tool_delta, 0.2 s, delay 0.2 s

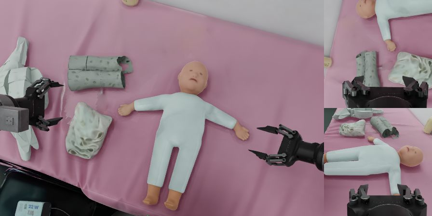R 266 768 208, -63 66 40, 42 -14 90, 66. L -273 698 296, 31 83 47, -9 52 -85, 88. Camera 934, 0 93 37, 100 0 0

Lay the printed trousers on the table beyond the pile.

R500500500500500500501 L501500496501500500500
